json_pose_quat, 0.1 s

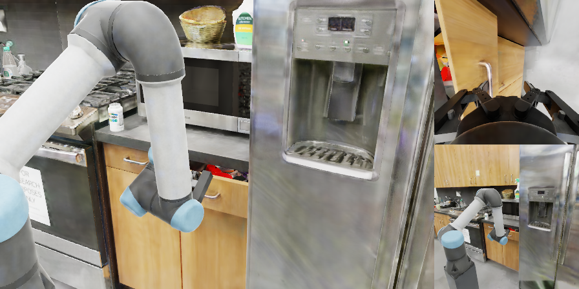R 611 68 -118, 56 7 -83, -82 -10 -56, 85. Camera -221 -554 496, 78 51 -37, 55 -84 0
{"arm": {"position": [0.611, 0.068, -0.118], "rotation": [0.221, -0.715, 0.634, -0.192], "gripper": 0.085}}

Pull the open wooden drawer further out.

{"arm": {"position": [0.612, 0.067, -0.122], "rotation": [0.221, -0.715, 0.634, -0.195]}}
